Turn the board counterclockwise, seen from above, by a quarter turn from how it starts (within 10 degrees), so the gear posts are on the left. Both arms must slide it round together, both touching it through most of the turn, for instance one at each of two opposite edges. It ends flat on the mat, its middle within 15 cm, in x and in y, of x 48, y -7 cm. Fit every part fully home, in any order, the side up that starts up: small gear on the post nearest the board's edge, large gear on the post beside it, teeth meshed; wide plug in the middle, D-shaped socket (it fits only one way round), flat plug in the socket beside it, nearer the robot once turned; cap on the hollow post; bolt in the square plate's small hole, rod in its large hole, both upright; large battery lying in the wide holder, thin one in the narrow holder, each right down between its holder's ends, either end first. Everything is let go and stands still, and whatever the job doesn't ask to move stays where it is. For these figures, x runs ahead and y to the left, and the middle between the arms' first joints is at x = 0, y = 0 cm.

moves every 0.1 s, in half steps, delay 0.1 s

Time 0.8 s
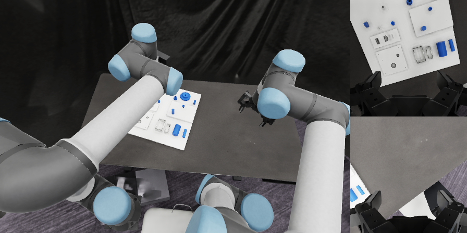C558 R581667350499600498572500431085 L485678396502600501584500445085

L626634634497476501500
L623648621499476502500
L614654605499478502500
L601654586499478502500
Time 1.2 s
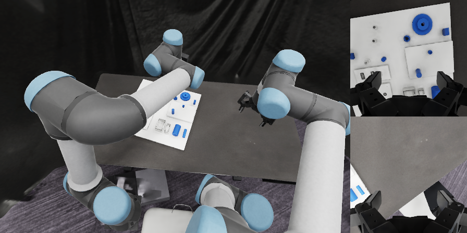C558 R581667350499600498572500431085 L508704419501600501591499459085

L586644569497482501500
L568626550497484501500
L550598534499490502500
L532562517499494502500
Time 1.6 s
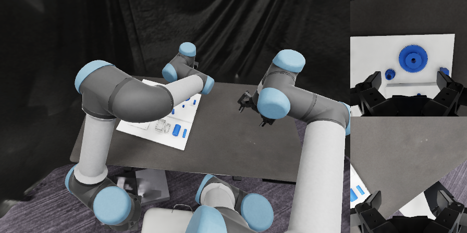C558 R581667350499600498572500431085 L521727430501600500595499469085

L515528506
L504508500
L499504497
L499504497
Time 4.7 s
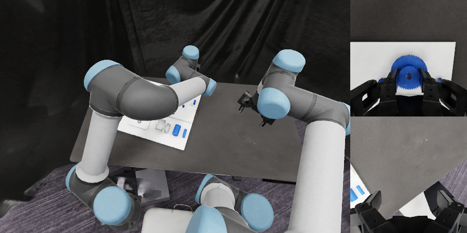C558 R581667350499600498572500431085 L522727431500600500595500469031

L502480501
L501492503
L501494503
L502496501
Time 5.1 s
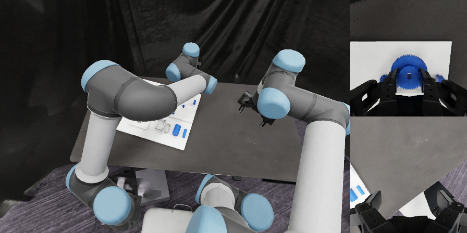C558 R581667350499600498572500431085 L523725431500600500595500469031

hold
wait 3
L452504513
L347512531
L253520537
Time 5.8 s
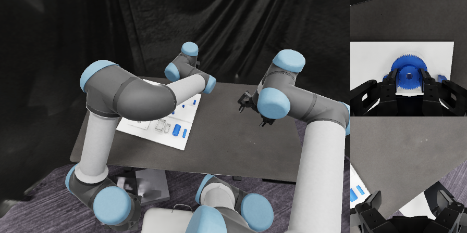C558 R581667350499600498572500431085 L513725434500600501595500469031

L268520522497500501490
L376512506
L466504500
hold
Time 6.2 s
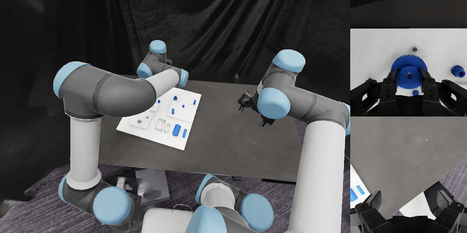C558 R581667350499600498572500431085 L484727437500600500595500469031

L499502497
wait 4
L499506497
L499508497
L498512499
L498514499
L498512499
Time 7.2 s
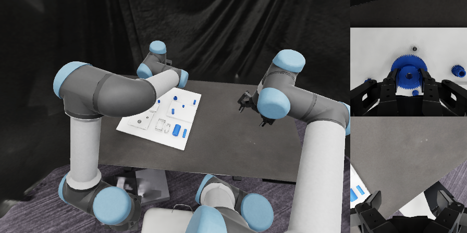C558 R581667350499600498572500431085 L484728437500600500595500469031

L498510499
L500508500
L500508500
L500508500
L500508500
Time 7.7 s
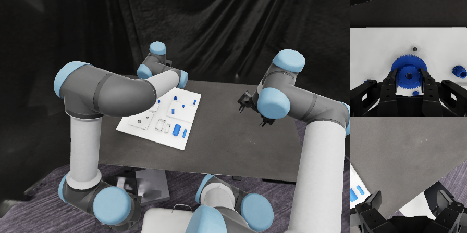C558 R581667350499600498572500431085 L484729436500600500595500469031

L500506500
L500504500
L500504500
L500504500
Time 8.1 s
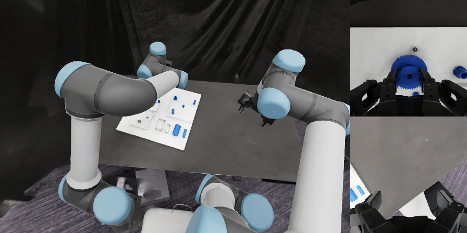C558 R581667350499600498572500431085 L484730437500600500595500469031

hold
L498502499
L498504499
L500504500
L501506498
L499506497
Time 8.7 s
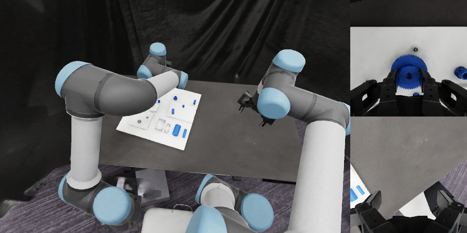C558 R581667350499600498572500431085 L484731436500600500595500469031

L499508497
L500508500
L500508500
L501506498
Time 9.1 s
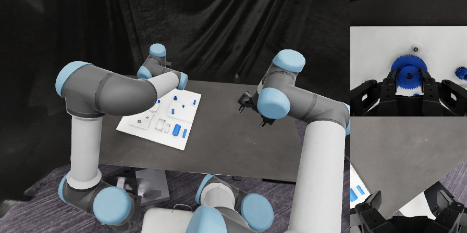C558 R581667350499600498572500431085 L484732436500600500595500469031

L501504498
L498506499
L498508499
L500508500
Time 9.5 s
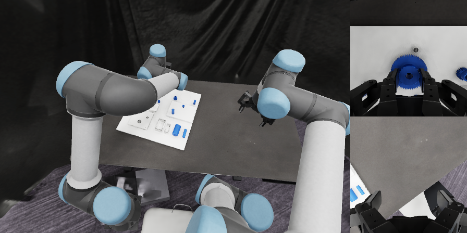C558 R581667350499600498572500431085 L484733436500600500595500469031

L501506498
L499504497
L500504500
L500506500
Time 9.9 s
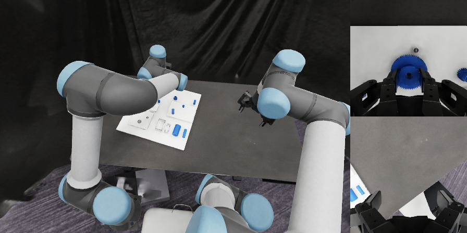C558 R581667350499600498572500431085 L484733436500600500595500469031

L502506501
hold
L502502501
hold
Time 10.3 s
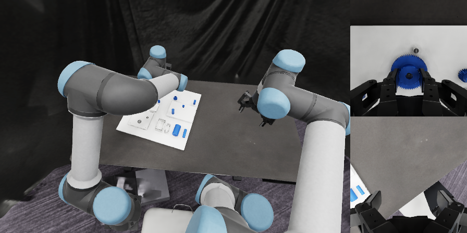C558 R581667350499600498572500431085 L484734436500600499595500469031

L501500503
L501500503
L502500501
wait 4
L499498502500500500514
L499498502500500500509
L500498500500500500509
hold
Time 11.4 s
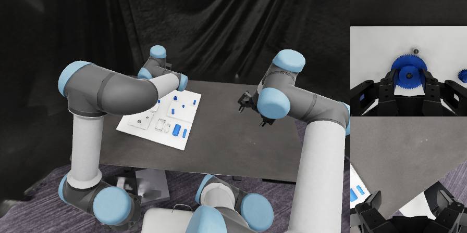C558 R581667350499600498572500431085 L484734436500600499595500469040

L501488503503500499500
L503476506
L503466504
L500464500
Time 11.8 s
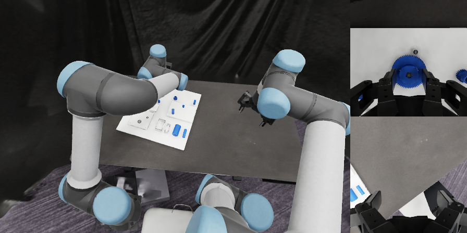C558 R581667350499600498572500431085 L484732437500600500595500469040

L498474499500500500492
L500486500500500500492
L500494500500500500493
L500496500
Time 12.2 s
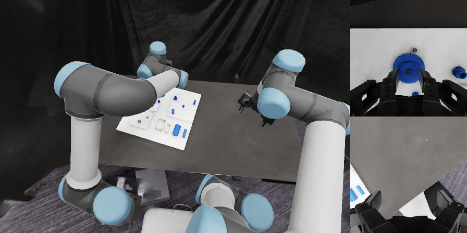C558 R581667350499600498572500431085 L484729437500600500595500469032

L500496500
L499496502
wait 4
L549504481
L636512442
L669516423
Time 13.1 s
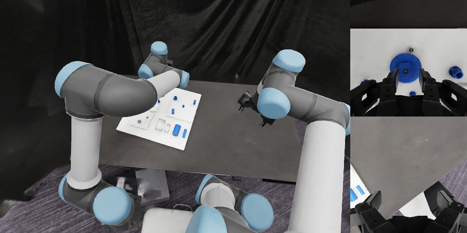C558 R581667350499600498572500431085 L490729435500600500595500469032

L608512447
L533504481
hold
hold
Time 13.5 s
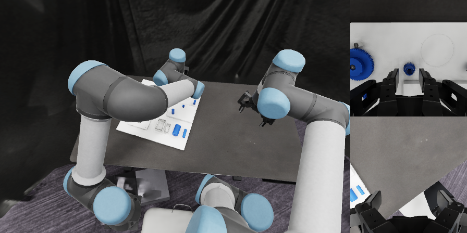C558 R581667350499600498572500431085 L507730427500600500595500469032

L499504497
L499504497
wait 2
L498508499
L499516497497500501500
L500520500
L502522501
L501516503
L501510503
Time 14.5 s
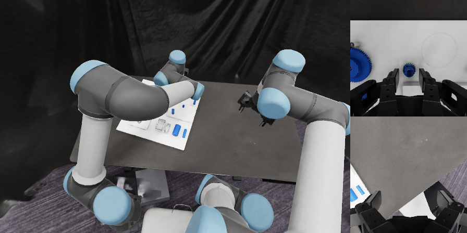C558 R581667350499600498572500431085 L507733427500600499595500469032

L500506500
L500506500
L500506500
L500506500
hold
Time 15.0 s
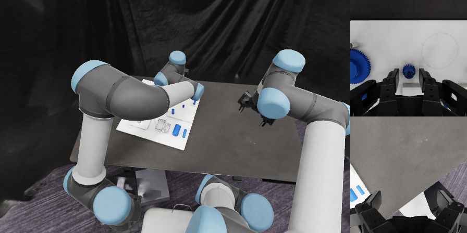C558 R581667350499600498572500431085 L507734427499600499595500469032

hold
L500502500501500498468
L500500500501500498468
L500500500500500500470
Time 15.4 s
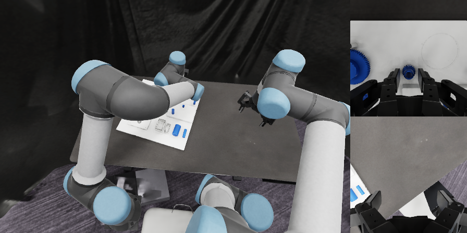C558 R581667350499600498572500431085 L507734427500600500595500469016

L500498500500500500485
L501492503503500499486
L504488505503500499486
L503458504503500499486
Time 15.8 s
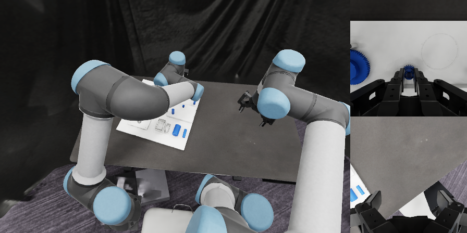C558 R581667350499600498572500431085 L507734427500600500595500469015

L502430501
L500440500
L501472503
L501496503
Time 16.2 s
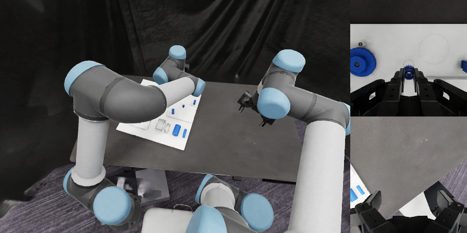C558 R581667350499600498572500431085 L507725427500600501595500469015

L502496501
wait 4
L466502538
L397510606499500502490
L363516631
L408514582
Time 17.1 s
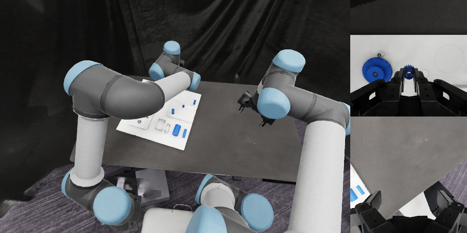C558 R581667350499600498572500431085 L493726442500600501595500469015

L470508522
L501504498
L498504499
L498504499
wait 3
L501506498
L501508498
L500510500
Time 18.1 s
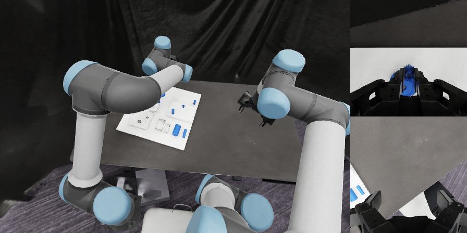C558 R581667350499600498572500431085 L490727445500600500595500469015

L498512499
L498510499
L500506500
hold
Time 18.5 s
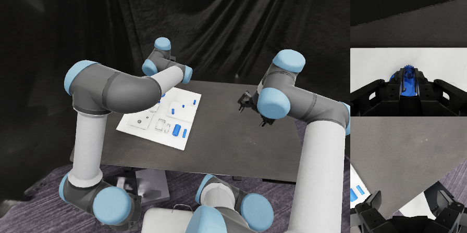C558 R581667350499600498572500431085 L490729445500600500595500469015

L500502500
hold
L500502500
hold
L500502500
L500504500
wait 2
L500502500
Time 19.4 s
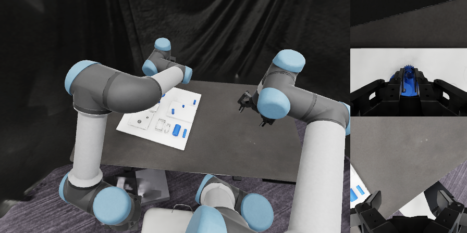C558 R581667350499600498572500431085 L490730445500600500595500469015

L500504500
L500504500
L499506497
L499508497497500501490
L499508497
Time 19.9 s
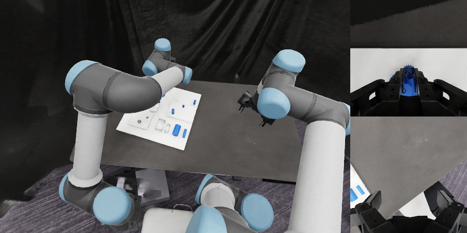C558 R581667350499600498572500431085 L489731444500600500595500469015

L500506500
L500506500
L500506500
L500506500
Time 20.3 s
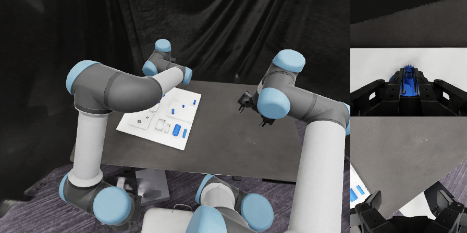C558 R581667350499600498572500431085 L490732444499600499595500469015

L500506500
L498506499
L498506499
L500506500
